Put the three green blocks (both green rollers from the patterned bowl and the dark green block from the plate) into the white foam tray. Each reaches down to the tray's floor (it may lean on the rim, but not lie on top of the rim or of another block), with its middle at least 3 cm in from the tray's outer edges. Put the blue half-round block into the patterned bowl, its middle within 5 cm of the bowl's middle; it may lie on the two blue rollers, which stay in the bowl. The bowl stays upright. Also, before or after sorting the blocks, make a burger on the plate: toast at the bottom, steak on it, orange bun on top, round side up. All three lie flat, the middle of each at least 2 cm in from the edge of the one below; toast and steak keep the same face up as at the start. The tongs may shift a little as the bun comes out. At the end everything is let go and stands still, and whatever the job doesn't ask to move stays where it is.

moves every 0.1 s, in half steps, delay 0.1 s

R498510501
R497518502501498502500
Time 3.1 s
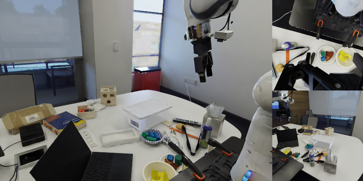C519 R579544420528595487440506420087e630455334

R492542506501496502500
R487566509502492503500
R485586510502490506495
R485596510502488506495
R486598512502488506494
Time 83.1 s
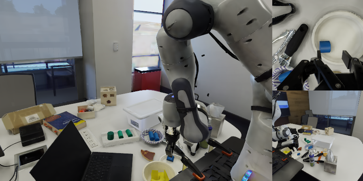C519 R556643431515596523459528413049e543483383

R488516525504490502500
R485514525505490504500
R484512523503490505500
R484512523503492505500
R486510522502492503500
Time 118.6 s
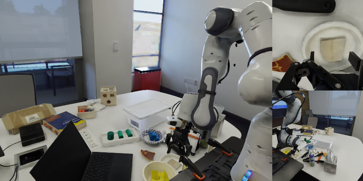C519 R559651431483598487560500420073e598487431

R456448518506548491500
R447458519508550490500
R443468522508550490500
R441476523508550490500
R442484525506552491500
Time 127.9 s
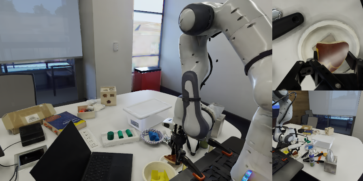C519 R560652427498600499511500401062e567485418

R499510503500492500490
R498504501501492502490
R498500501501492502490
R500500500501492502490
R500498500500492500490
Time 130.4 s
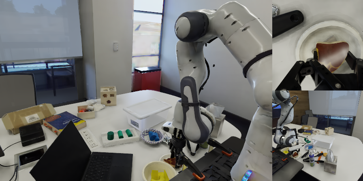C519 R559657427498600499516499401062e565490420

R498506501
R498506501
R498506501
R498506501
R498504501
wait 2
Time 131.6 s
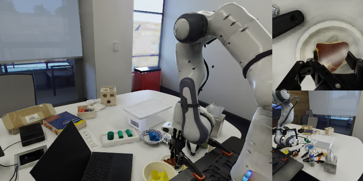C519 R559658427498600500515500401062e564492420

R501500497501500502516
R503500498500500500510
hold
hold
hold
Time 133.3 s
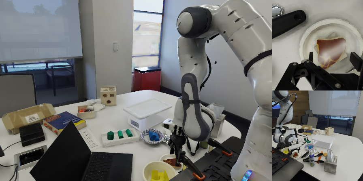C519 R559652428497600501511502401078e567485418

R525408555496548498500
R530428569496550498500
R533448577496550498500
R533468581496550498500
R530482586497550499500
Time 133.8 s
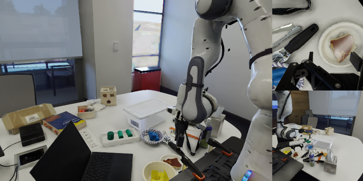C519 R564639440498600502481502402078e581472415

R526490591497550499504
R525494594494552499500
R524498595494552499505
R523500598496550501500
R523502598496550501500
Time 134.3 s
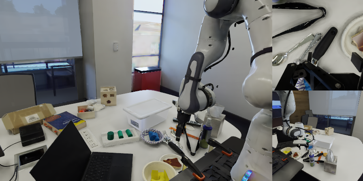C519 R571637456499600502451501413082e589471417

R522506596496550501500
R522508596494552499500
R520510597494552499500
R520510597496550501500
R524510600496550501500
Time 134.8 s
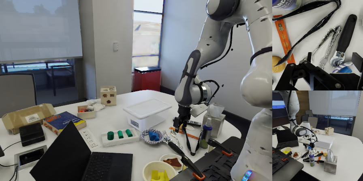C519 R576636472499600503426501433083e593474420

R528510602496550501500
R531510602494552499500
R531512602494552499500
R528512602494552499500
R528512602496550501500
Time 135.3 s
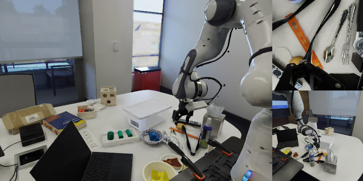C519 R581636489500600503409501460083e594478424

R528514602496550501500
R528518602496550501500
R530522601494552499500
R527530597494550499500
R524534588494544499500
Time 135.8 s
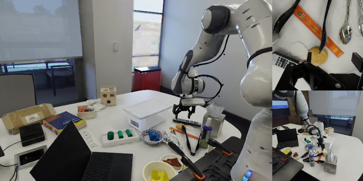C519 R587637506500600502400500491083e594485429

R516534574494536499500
R511540555496530501500
R506542542496524501500
R505540533494520499500
R505536525494518499500
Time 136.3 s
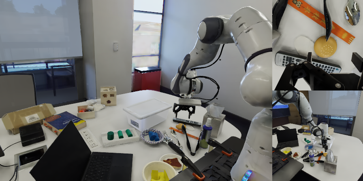C519 R590642516499600502401499512083e594493434

R506530523494514499500
R503522519494512499500
R503520515494508499500
R502522511496506498500
R502524506
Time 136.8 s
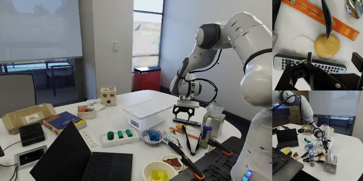C519 R591646519499600502402499519083e593499436

R502520506
R502514506
R503508508
R503504508
R503504508
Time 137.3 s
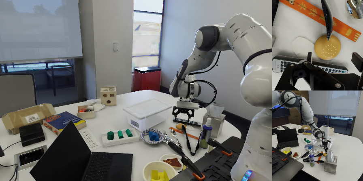C519 R591649519500600501402500519083e593501437

R502504506
R502504503
hold
hold
hold
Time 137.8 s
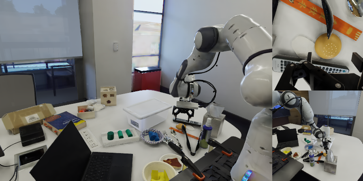C519 R591649520500600500402500520083e593501437

hold
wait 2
R499506498
R499512498
R499530498
R500540500
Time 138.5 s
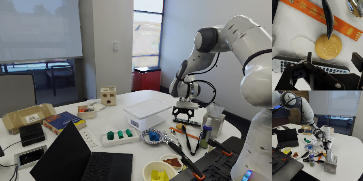C519 R591650520501600500402501520083e592502437

R499540503
R499540506
R498536508
R498530511
R498526511
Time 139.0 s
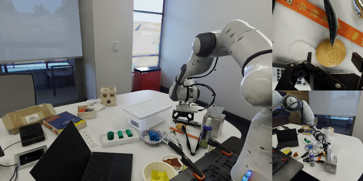C519 R591656518501600498402502520083e592507439

R498524511
R498522511
R498520511505500504500
R498518511505500504500
R498516511505500504500
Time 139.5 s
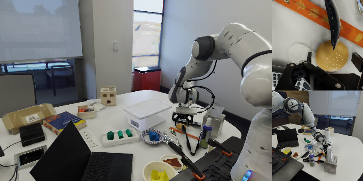C519 R591660519501600497402502520083e592511440

R498510511505500504500
R497506509505500504500
R497504509505500504500
R498502508505500504500
R498502508505500504500
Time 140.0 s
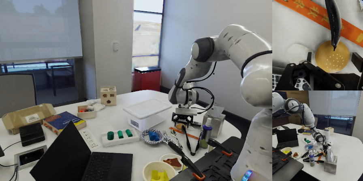C519 R591661519501600497402502520083e592512440

R499502506
R498502504
hold
hold
hold
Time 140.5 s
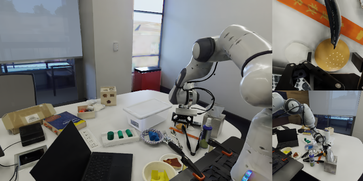C519 R591662520500600500402500521083e593512440

hold
hold
hold
hold
R501500497500500500460
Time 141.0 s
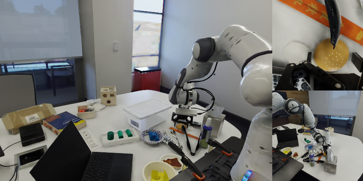C519 R591662520500600500402500520083e593512440

R501500497500500500460
R501500497500500500460
R497502495500500500460
R497502495500500500460
R497502495500500500460
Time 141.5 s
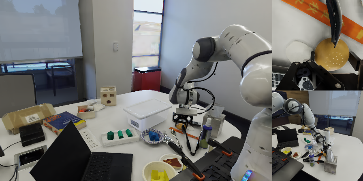C519 R591661521500600500402500520072e593512440

R497502495
R497502495
R497502495
R498502494
R497492495
R498484494
R498458494
R498432494
R497406492
R499388488
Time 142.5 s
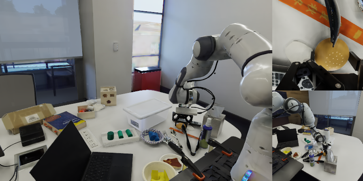C519 R591659521499600501402499520072e593509439

R496382473497498499490
R496382459494498499490
R489396437493496497490
R484408424493496497490
R480428410493496497490
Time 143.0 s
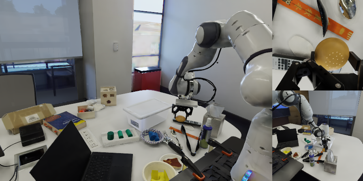C519 R587643518498600502402498518072e592496435

R478442404495496496490
R480456403
R478466404501498497490
R478472406
R476474408502500499490
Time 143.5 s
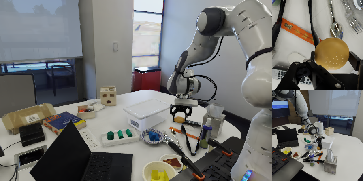C519 R581638502499600499401499513072e589485428

R474472409
R474472411502502499490
R472470413502502499490
R473472414
R473472414502502499490
